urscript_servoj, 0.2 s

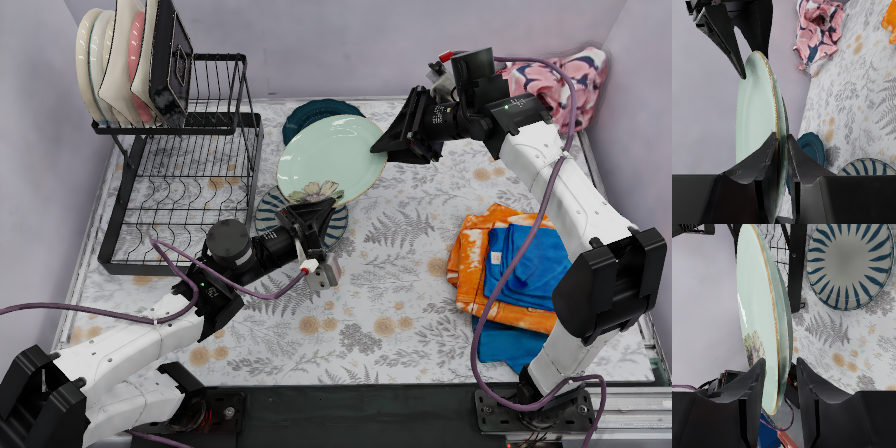R joints 20 98 97 -42 -36 46, 365 -43 293, 36 74 -56, 1 -60 -80, 24. L joints -40 60 29 32 21 60, 268 43 268, 51 -86 2, -41 -26 -87, 6. Camera -185 18 964, 52 2 -86, 0 -100 -2
servoj([0.3423, 1.7179, 1.6930, -0.7285, -0.6248, 0.8105]) # right
rq_move(190) # right
servoj([-0.6942, 1.0484, 0.5000, 0.5621, 0.3582, 1.0473]) # left
rq_move(238) # left

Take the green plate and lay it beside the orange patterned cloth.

servoj([0.3484, 1.7197, 1.6622, -0.6975, -0.6109, 0.8343]) # right
rq_move(243) # right
servoj([-0.6982, 1.0483, 0.4987, 0.5630, 0.3465, 1.0481]) # left
rq_move(255) # left
